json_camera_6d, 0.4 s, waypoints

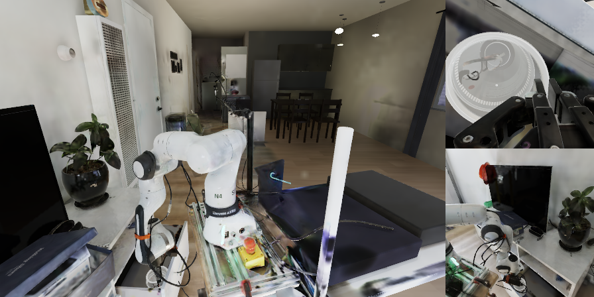R -337 689 1151, 5 97 24, 45 19 -87, 11. Camera 1247, 0 -95 -33
{"arm": {"position": [-0.337, 0.689, 1.151], "rotation": [0.893, -0.152, 0.424, 0.448, 0.191, -0.874], "gripper": 0.011}}

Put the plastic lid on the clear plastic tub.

{"arm": {"position": [-0.342, 0.713, 1.162], "rotation": [0.893, -0.145, 0.425, 0.447, 0.194, -0.873], "gripper": 0.000}}
